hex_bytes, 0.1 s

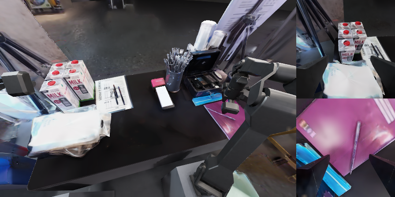R 406 476 343, 13 99 -6, -41 0 -91, 82. L -416 239 252, -15 62 77, 98 1 19, 86. Camera 535, 0 77 64, 100 0 0

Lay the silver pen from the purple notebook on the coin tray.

8108448077DC7F4847098800800800800800800000
